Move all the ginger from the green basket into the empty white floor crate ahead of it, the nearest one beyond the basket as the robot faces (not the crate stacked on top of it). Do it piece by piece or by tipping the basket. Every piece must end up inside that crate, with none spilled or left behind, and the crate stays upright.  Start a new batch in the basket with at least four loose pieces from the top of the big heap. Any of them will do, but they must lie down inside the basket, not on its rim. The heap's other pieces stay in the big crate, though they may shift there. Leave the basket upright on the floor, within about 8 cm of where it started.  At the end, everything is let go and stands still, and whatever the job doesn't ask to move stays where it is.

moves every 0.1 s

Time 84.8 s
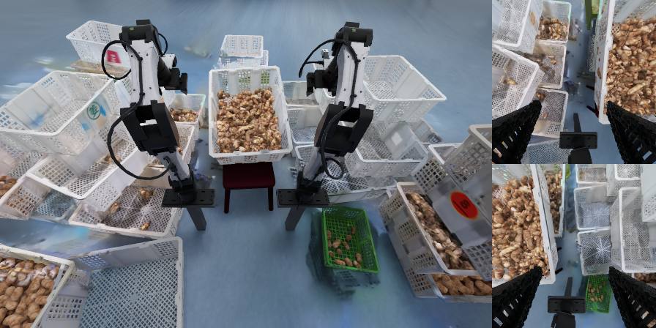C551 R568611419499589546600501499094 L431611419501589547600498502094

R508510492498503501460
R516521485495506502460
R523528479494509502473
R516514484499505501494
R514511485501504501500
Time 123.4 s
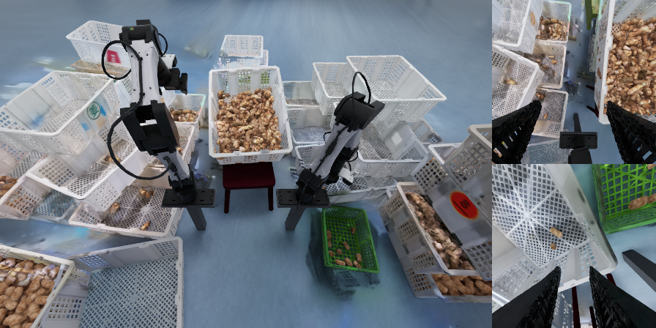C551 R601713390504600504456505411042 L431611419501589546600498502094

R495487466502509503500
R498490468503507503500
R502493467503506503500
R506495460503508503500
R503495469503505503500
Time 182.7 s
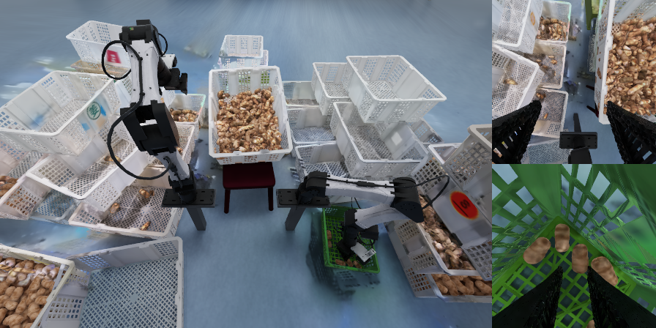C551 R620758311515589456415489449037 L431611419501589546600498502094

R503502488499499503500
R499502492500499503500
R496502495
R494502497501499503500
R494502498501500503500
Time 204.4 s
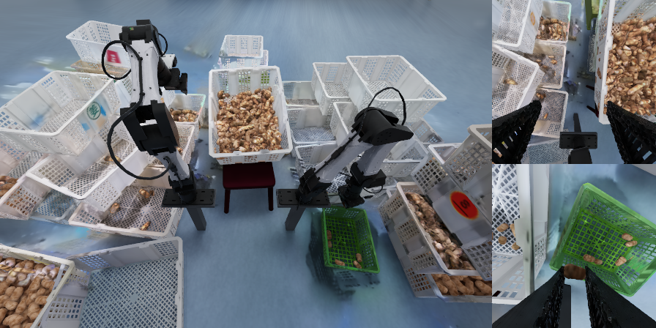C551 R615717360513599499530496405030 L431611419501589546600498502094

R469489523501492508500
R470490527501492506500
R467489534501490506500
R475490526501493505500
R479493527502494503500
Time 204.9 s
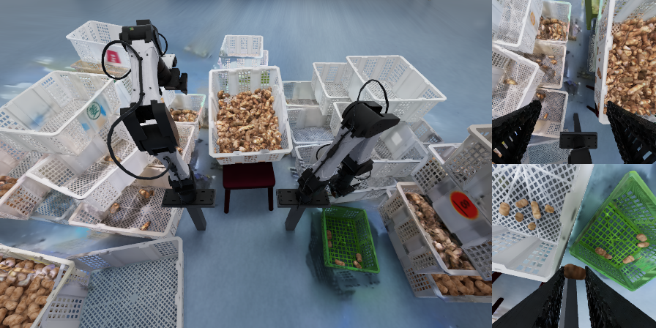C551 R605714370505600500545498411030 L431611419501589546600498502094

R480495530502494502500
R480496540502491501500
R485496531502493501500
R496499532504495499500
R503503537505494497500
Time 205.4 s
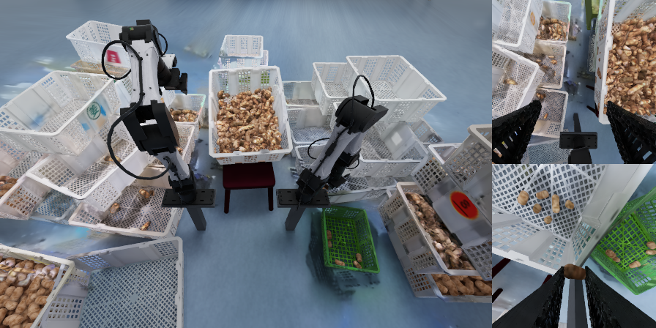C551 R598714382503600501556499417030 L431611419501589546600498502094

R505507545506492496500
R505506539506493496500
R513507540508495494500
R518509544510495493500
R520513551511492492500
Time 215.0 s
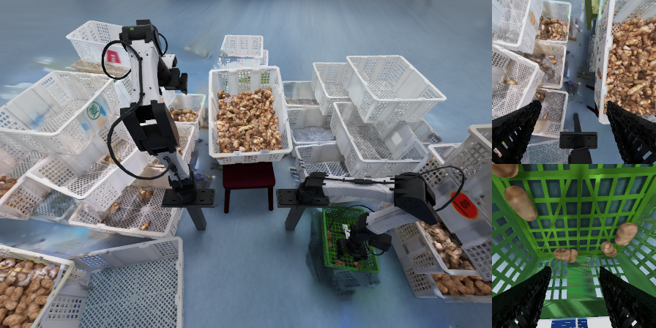C551 R614749307499596471598496482069 L431611419501589546600498502094

R488507492497502504500
R488507493498502504500
R488507493498502504500
R488506493498502504500
R488503494498502504500
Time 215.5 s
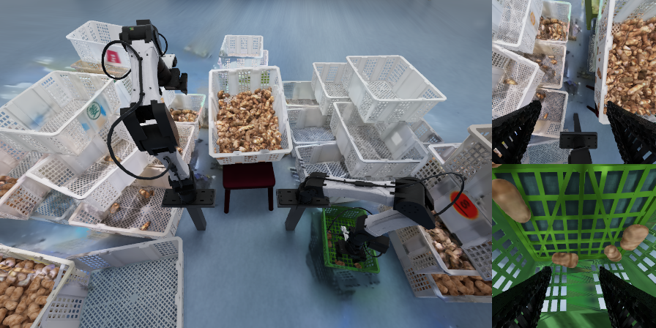C551 R613752306499596471598495482069 L431611419501589546600498502094

R488501495498502505500
R488499496498502505500
R488499496498502505500
R486499497498502505500
R486499497498502505500
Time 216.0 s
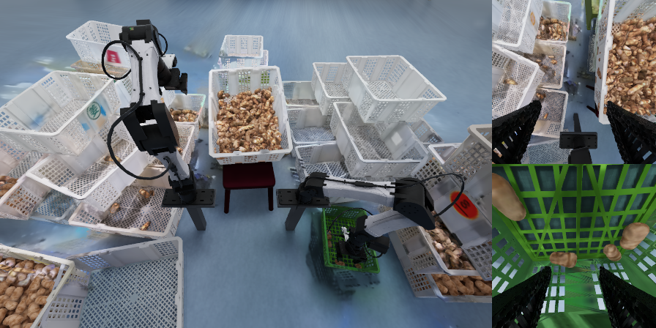C551 R614752305499595470598495482069 L431611419501589546600498502094

R487499498499502504500
R488500499500502504500
R490500501501501503500
R492501503501501503500
R494501504
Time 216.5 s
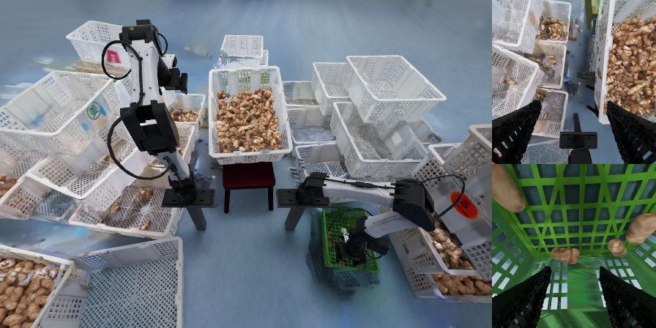C551 R612752303497595468598496481069 L431611419501589546600498502094

R496501504
R496501503
R498500503
hold
hold
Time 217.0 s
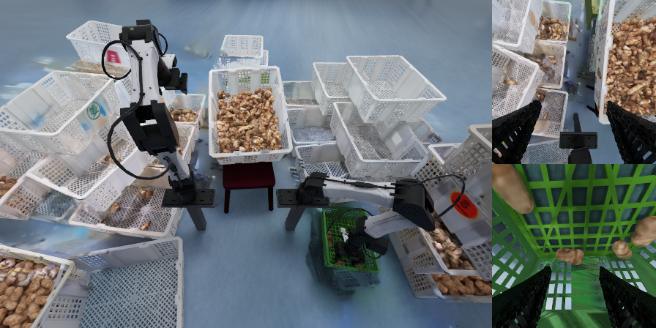C551 R611752304495595469598498481069 L431611419501589546600498502094

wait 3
R502507498
R503513497
R503517498
R508516496500499499500
R511511494
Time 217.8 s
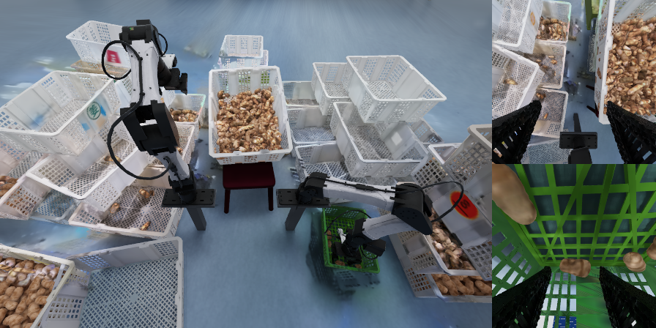C551 R610757305493595470598501481069 L431611419501589546600498502094

R510508494
R506506497500500499500
R501506500
R499506501501500500500
R499505501
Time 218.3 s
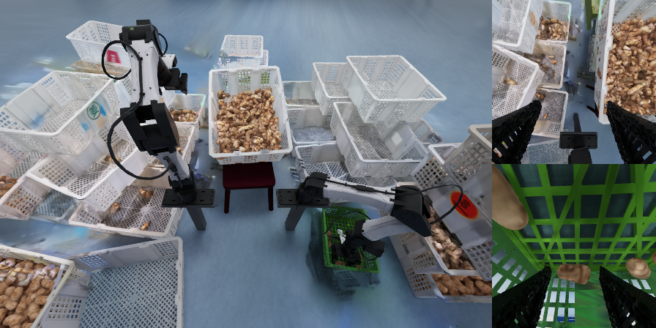C551 R609759305492595470598502481069 L431611419501589546600498502094

R501503500
R503502499
R504502499
R504502499
R503502499
R504501499
R505501498
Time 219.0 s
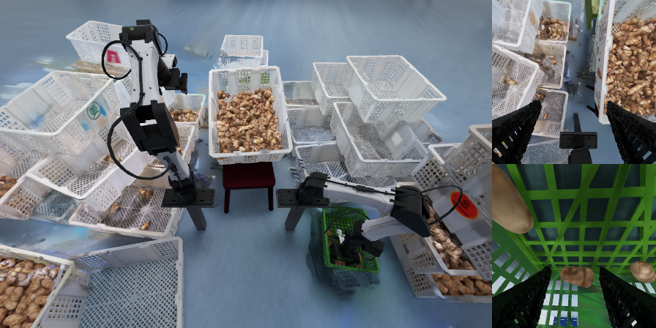C551 R609759305491595471598503481069 L431611419501589546600498502094

R505500498
R504500499
hold
hold
R501500499500500500495
R501500499500500500495
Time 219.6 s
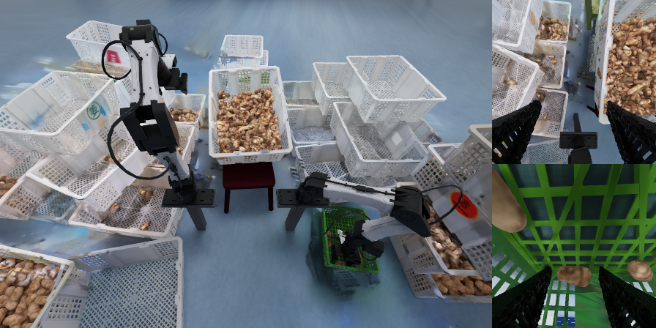C551 R610759305492595470598502481066 L431611419501589546600498502094

R501500499500500500492
R500500500500500500492
R500500500500500500492
R500500500500500500492
R500500500500500500492
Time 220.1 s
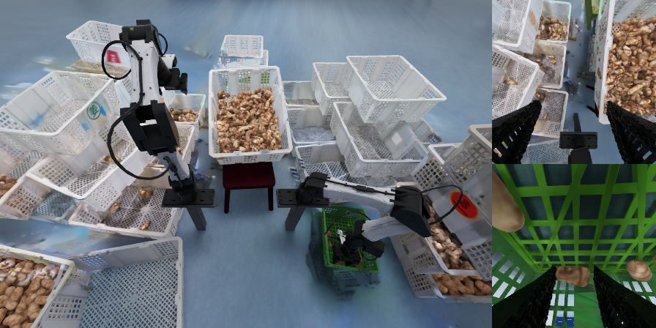C551 R610759305492595470598502481051 L431611419501589546600498502094

R500500500500500500492
R500500500500500500492
R500500500500500500492
R500500500500500500492
R500500500500500500495
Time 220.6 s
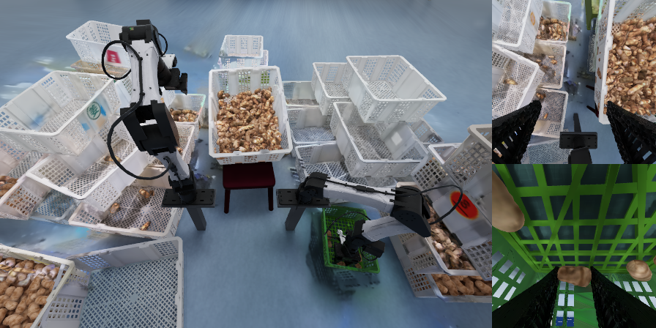C551 R610759305492595470598502481044 L431611419501589546600498502094

R499500500500500500495
R500500500500500500506
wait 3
R502489502
R504479503
R508457511501498499500
R513436517502497498500
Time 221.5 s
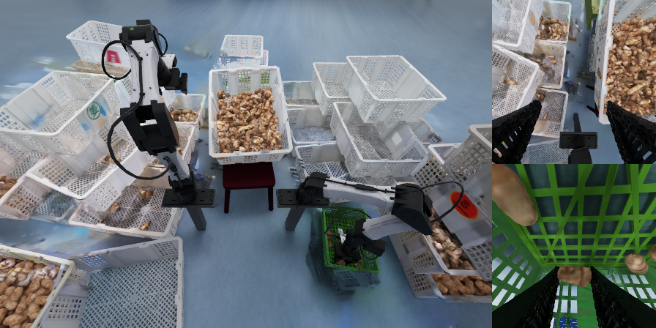C551 R609754306492595471598502481044 L431611419501589546600498502094

R517428530503495497500
R518431540505494497500
R507441553507493499500
R496448561509493501500
R489454566510493502500
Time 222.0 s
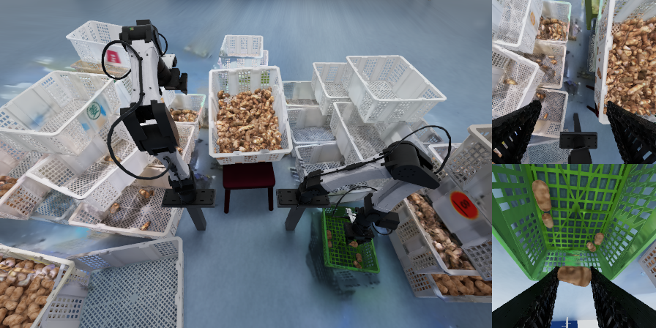C551 R617731319501596473600496491044 L431611419501589546600498502094

R486458568510493502500
R486465561509494501500
R484471554508496501500
R482476547506497501500
R484482534505499501500
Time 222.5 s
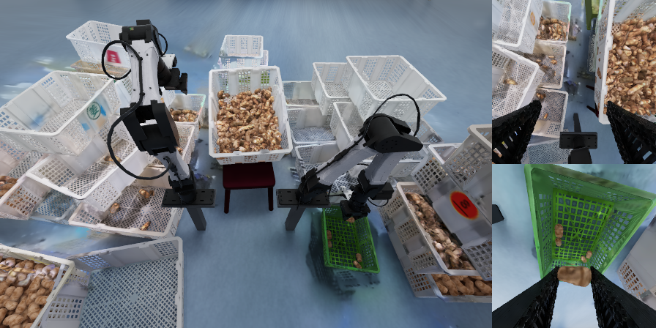C551 R615717343506598483600494505044 L431611419501589546600498502094

R484483534504499500500
R484482536504498500500
R483480543504496499500
R486483534503498499500
R484486532503499499500
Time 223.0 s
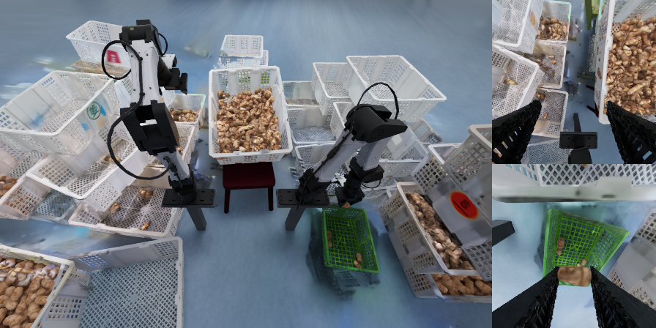C551 R612712357511599487599491511044 L431611419501589546600498502094

R482488534503499499500
R481486541503497498500
R486487532503499498500
R489493532502500498500
R491498534502500499500
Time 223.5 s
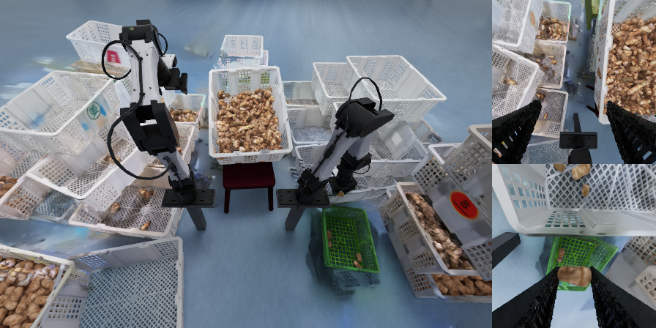C551 R608710370514599490598488517044 L431611419501589546600498502094

R492500543502498498500
R497500534
R501508531501501499500
R504516530500501500500
R505523535500499500500
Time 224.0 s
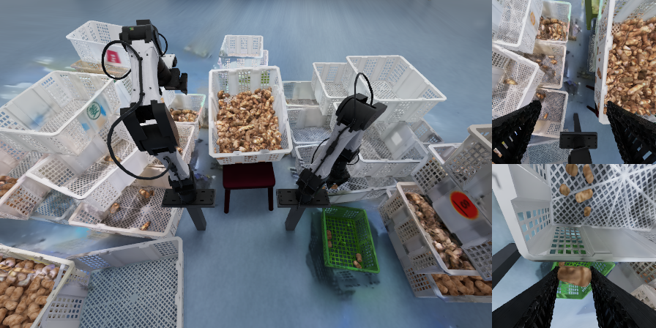C551 R605715382512599490597491522044 L431611419501589546600498502094

R507516531
R510519529502500497500
R511525528502500498500
R510534530501499499500
R508525525
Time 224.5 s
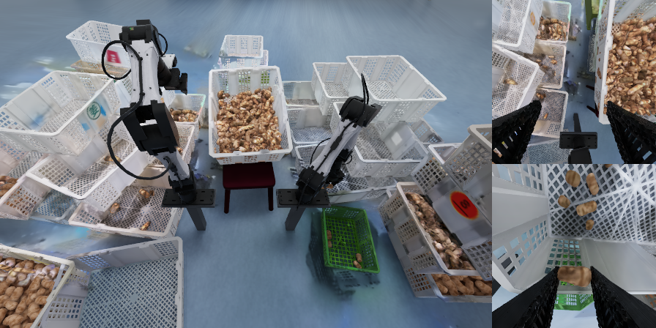C551 R606725389509599487597494523044 L431611419501589546600498502094

R507526522502499499500
R507529519501499499500
R506537518500499501500
R502530515
R502525513501500500500
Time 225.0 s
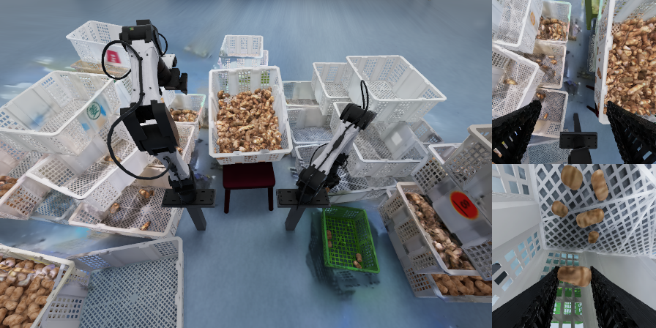C551 R607740393506598483597498524044 L431611419501589546600498502094

R502520512501500500500
R502521511
R500518509501500500500
R499513508
R500510509501500500500
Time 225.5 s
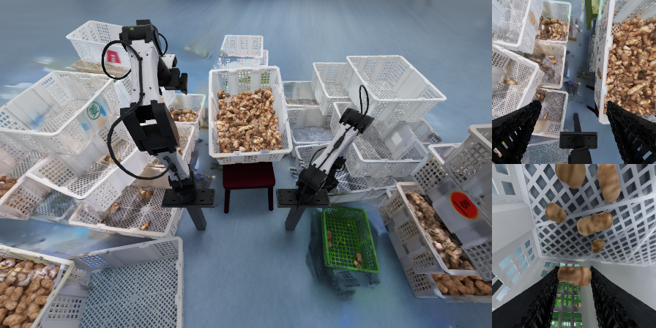C551 R608747393505598482597500524044 L431611419501589546600498502094

R501509509
R500509509501500500500
R499509506
R498509506500500501500
R498508506
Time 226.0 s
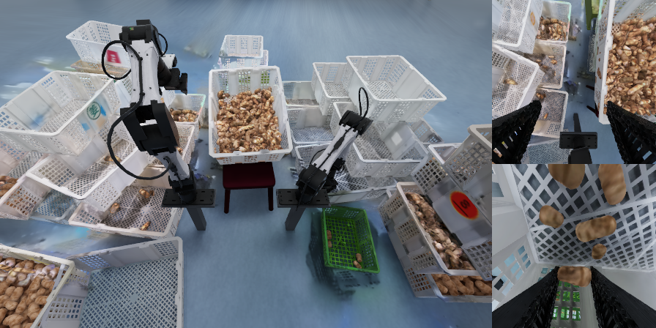C551 R608751393504598481597500523044 L431611419501589546600498502094

R499505506
R497502505
R497500504
R498500505
R497500505
R497500505
R497500504
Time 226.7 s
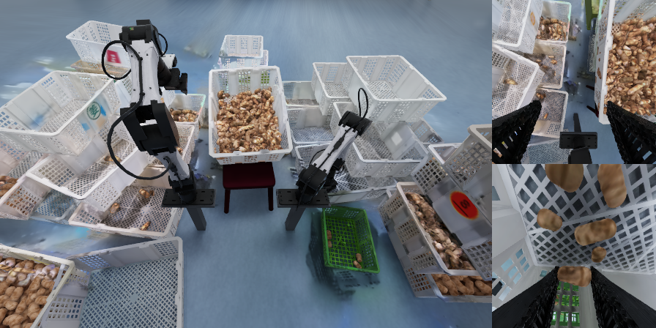C551 R608752394504598481597500523044 L431611419501589546600498502094

R498500503
hold
hold
hold
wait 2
R500490501500499500514
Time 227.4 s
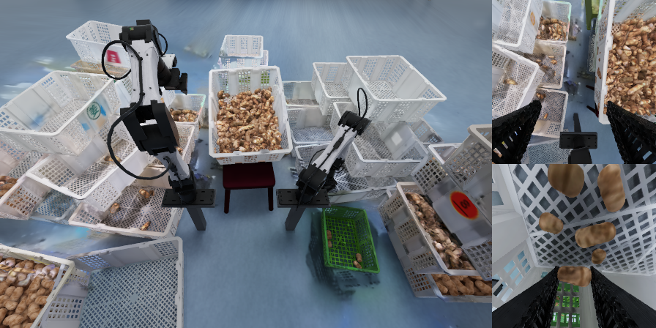C551 R608752395504598482597500523046 L431611419501589546600498502094

R501481503500499500511
R500458503500499499506
R498435503500498498500
R496421498500497496500
R494419491500496495500
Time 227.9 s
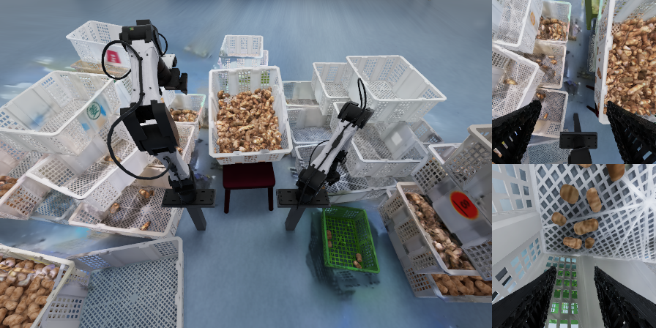C551 R608735397507599486597497526055 L431611419501589546600498502094

R487429471497496496500
R482436455495495496500
R485454447494496498500
R492468445495497499500
R498479446495498499500
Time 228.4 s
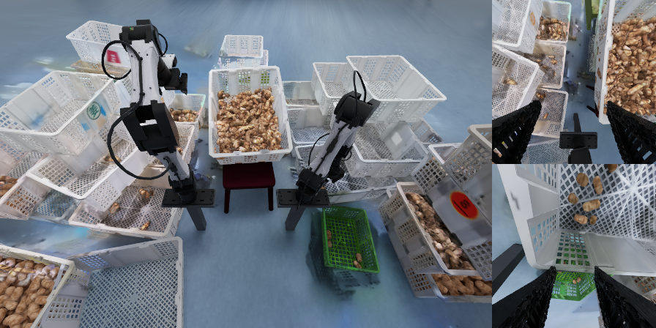C551 R602716387510599487596494528055 L431611419501589546600498502094

R500486458495498499500
R502492462497498500500
R506497460499500502500
R507500451499502504500
R508499466
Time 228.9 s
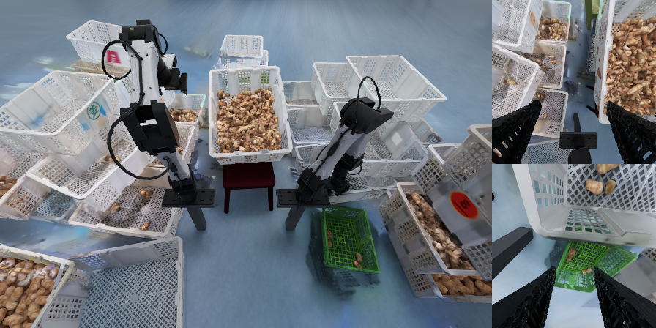C551 R601714366502598482598501519055 L431611419501589546600498502094

R510503473504499501500
R510507471505500502500
R510512462506504504500
R506511470504502504500
R506514474505500504500
